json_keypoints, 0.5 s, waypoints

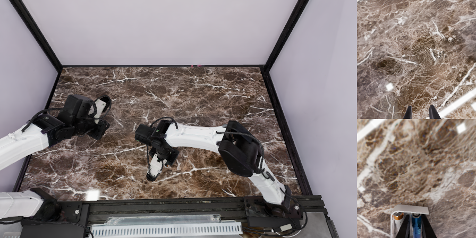R 191 -2 14, 0 0 -100, 51 86 1, 12. L 294 226 136, 50 -29 -81, -50 -87 0, 20. Camera -114 -30 838, 52 -3 -85, -3 -100 2
{"right": {"points": [190.4, -2.5, 134.2, 182.8, -15.8, 14.1, 199.1, 11.9, 14.3]}, "left": {"points": [233.7, 261.1, 233.7, 284.1, 209.0, 135.9, 304.2, 244.0, 136.0]}}

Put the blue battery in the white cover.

{"right": {"points": [189.7, -2.4, 141.6, 182.0, -15.6, 21.6, 198.0, 11.5, 21.7]}, "left": {"points": [234.1, 261.5, 234.2, 284.2, 209.8, 136.2, 304.1, 244.5, 136.2]}}
